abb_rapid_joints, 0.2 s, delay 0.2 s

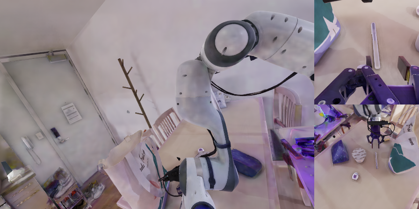R joints 11 45 16 -118 -95 112 -20, 559 82 50, 51 -70 -51, -81 -59 -1, 46. Camera 224 536 613, 57 -79 -23, -79 -47 -39
MoveAbsJ [11.2,45.2,16.2,-118.2,-95.5,111.7,-20.3], vmax, fine, tool0;
g_MoveTo 45.9;

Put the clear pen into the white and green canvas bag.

MoveAbsJ [12.0,46.0,15.7,-116.9,-95.7,110.8,-21.1], vmax, fine, tool0;
g_MoveTo 46.1;
